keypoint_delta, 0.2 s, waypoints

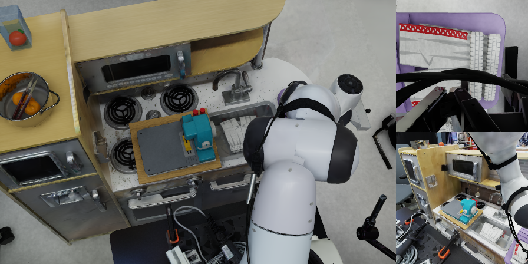R 391 1385 623, 0 100 0, 16 0 -99, 42. Camera 1462, 0 91 42, 100 0 0

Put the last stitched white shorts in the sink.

R502503505501499500500500500
